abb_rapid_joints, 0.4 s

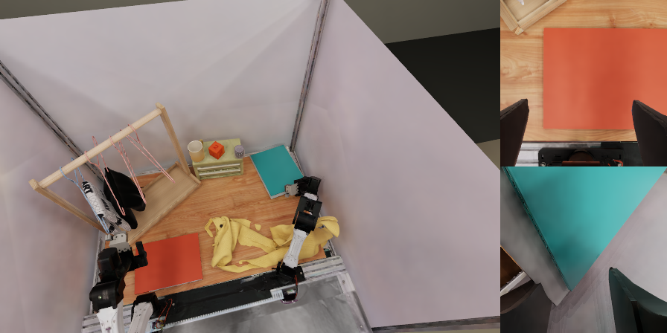R joints -34 125 72 10 -28 -111, 482 -580 18, 79 1 -61, 61 -1 79, 47. L joints 0 42 71 -70 0 0, 173 303 282, 76 0 -65, 1 -100 0, 87. Camera -198 -96 1334, 54 -12 -83, -22 -98 0
T_ROB_R: MoveAbsJ [-34.1,125.5,72.2,10.3,-27.6,-111.5], vmax, fine, tool0;
T_ROB_R: g_MoveTo 46.6;
T_ROB_L: MoveAbsJ [-0.1,42.1,71.4,-69.7,0.0,-0.5], vmax, fine, tool0;
T_ROB_L: g_MoveTo 87.2;

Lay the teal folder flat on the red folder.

T_ROB_R: MoveAbsJ [-32.5,125.2,66.1,35.2,-29.9,-100.7], vmax, fine, tool0;
T_ROB_R: g_MoveTo 24.0;
